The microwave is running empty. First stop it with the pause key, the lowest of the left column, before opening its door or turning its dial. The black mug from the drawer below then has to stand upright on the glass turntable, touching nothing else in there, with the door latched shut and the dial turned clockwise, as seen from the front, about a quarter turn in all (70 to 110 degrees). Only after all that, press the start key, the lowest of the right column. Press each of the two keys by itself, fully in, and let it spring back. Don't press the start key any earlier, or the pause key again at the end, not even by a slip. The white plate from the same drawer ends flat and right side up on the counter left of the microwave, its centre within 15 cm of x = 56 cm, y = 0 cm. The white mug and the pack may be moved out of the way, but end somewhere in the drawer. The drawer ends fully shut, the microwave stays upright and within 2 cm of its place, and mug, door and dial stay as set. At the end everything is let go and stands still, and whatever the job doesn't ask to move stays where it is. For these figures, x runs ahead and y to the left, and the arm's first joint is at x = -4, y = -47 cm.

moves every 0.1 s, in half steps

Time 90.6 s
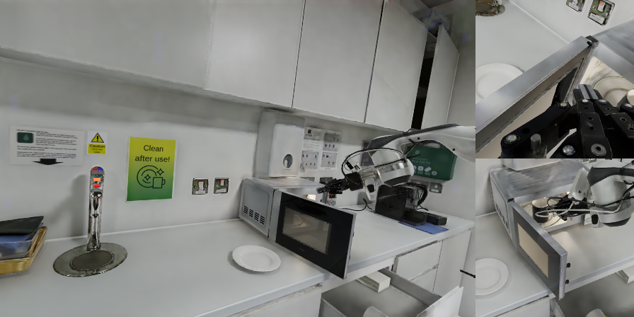C506 R589547491415546526519481596001e706487385

R452448315517478461500
R452488330517480461500
R455522350517484461500
R477568389515490462500
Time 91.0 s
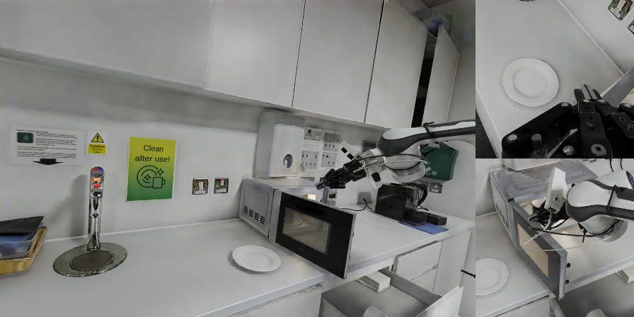C506 R578541465422558521503470595000e710491373

R493600421513492461500
R520616462511496466500
R538618492509498469500
R557592521508498477500
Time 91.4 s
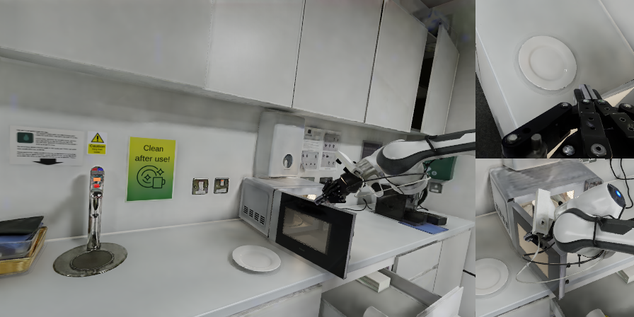C506 R577554457430568522495465594000e707491369

R569566536507496484500
R581542548506494489500
R589528554505494492500
R603520563504498494500
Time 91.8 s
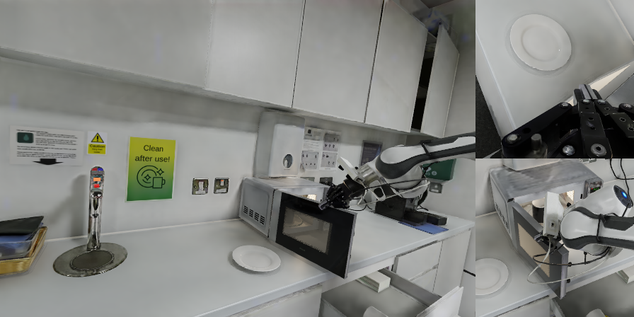C506 R586559465433570524494463593000e707491369

R616518569502500495500
R630518583500508496500
R638518591499512498500
R634518603496520501500
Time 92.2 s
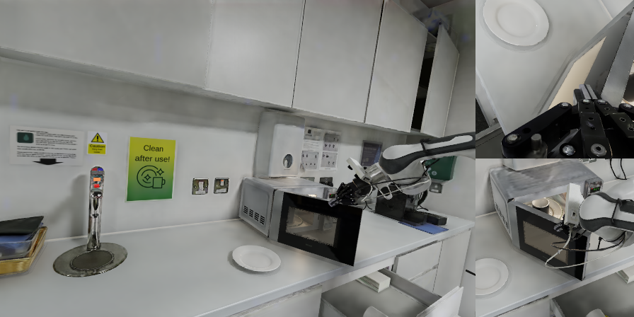C506 R602558481434569530502462592000e708492369

R628518609493528505500
R612522620488534509500
R594526629483540513500
R572532644479544519500
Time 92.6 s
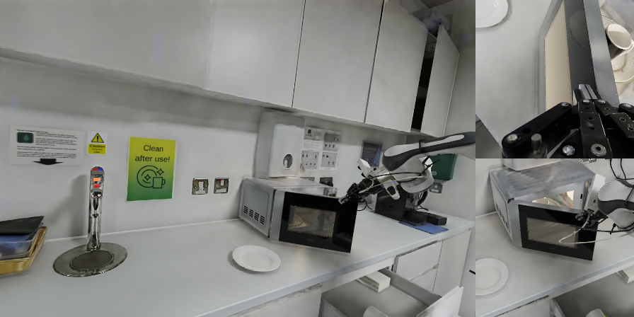C506 R620559499437567540523467592000e705490372

R554538657476546522500
R534550656474540521500
R520560653476534520500
R507572647475528518500
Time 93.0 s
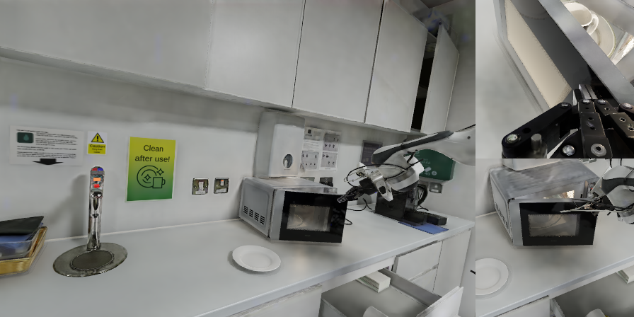C506 R626564520439565545545482587000e698486388

R499578642477522518500
R492578623480516516500
R487576606484510515500
R482566582486504514500
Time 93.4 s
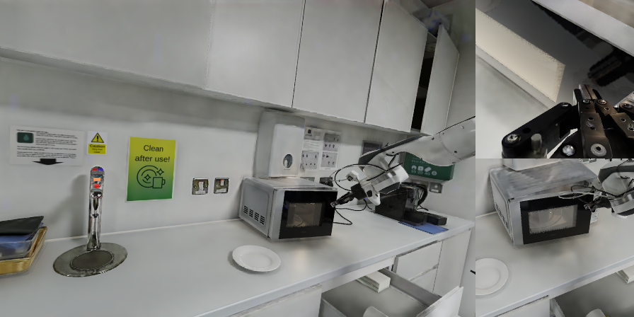C506 R627575537440565546556494583000e689486406

R481556567490502512500
R480536553493498509500
R477520545497496508500
R476508539498496507500
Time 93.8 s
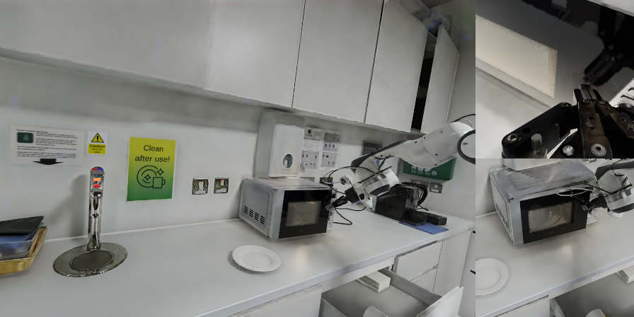C506 R625581546440566545558498581000e684488416

R476504537498496507500
R477504530498496507500
R477502530498496507500
R475502531498496507500
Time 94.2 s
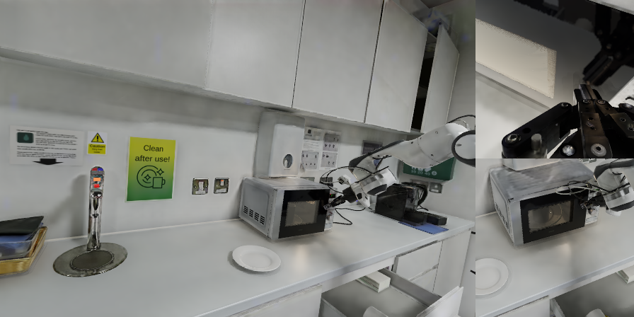C506 R624581548439566544558498582000e683489418

R476502533498496507500
R474502533498496507500
R473502536498498507500
R472502534498498507500
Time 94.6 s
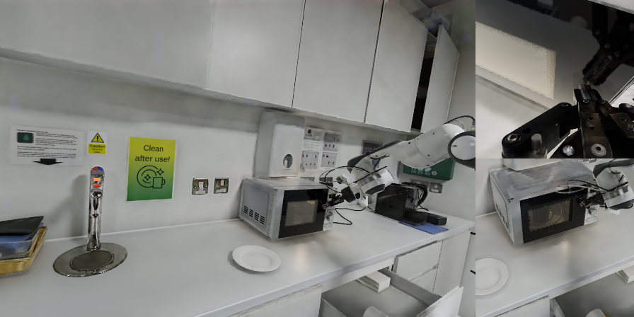C506 R623581550439565544557498582000e682490420

R474502533498498505500
R471502537498498505500
R469502542498498505500
R469502542500498504500
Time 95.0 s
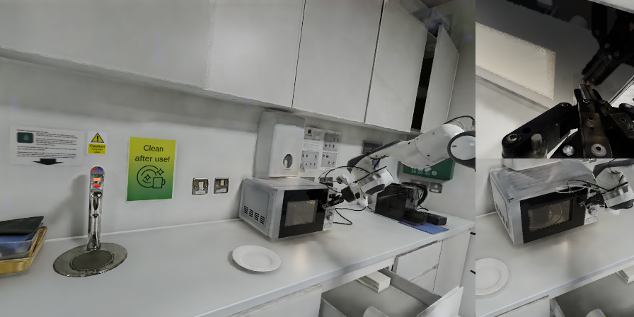C506 R623581550439566544557499582000e682490420

R469502542500498504500
R482506520505502513500
R495510498512508521500
R513518473522516528500
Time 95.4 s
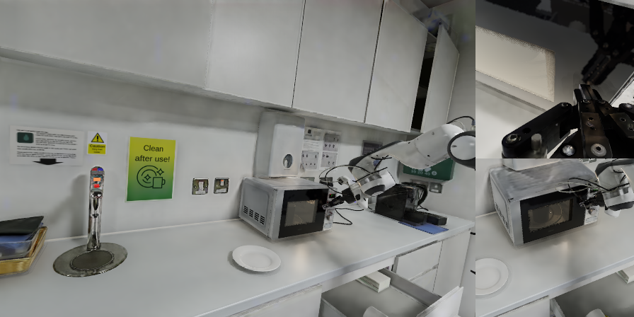C506 R623581550436560548560501580000e682490420

R531524452527520530500
R556538457532524533540
R573542468536528533540
R588542490544530537540
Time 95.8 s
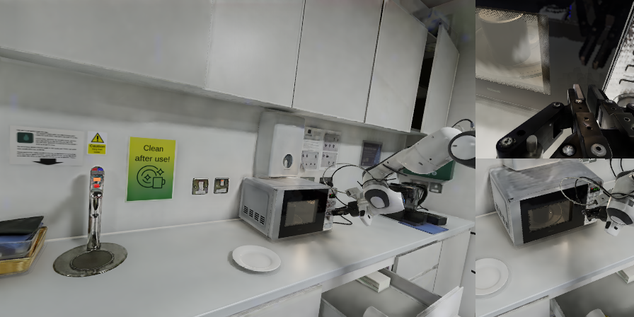C506 R628589547435541564570502571017e683490421

R597546512549532537540
R587544525544530530539
R569542529537526524531
R538530532525518516522
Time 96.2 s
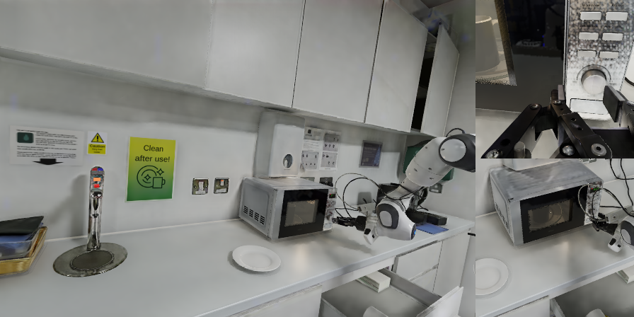C506 R640596550440518578580502560051e683492427

R515516533519512510513
R497502537512508504505
R487492546510506503500
R482488548509504501500
